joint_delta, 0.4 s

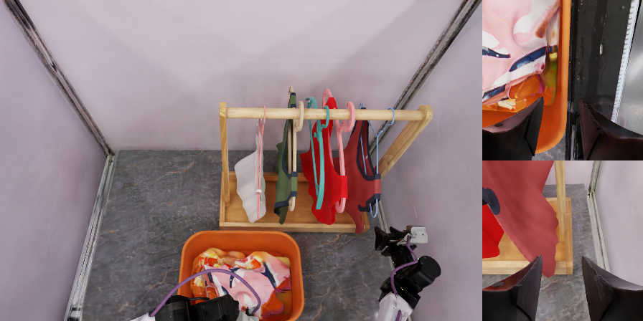R joints -47 71 36 22 -46 -8, 329 -475 208, 99 1 -14, 0 -100 -3, 45. L joints -76 72 74 -65 4 15, 64 52 217, 5 -46 -89, -100 1 -6, 41. Camera -4 6 1178, 52 -1 -85, 0 -100 1

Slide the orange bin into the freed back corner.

R500500500500500500501 L496509463548497495499
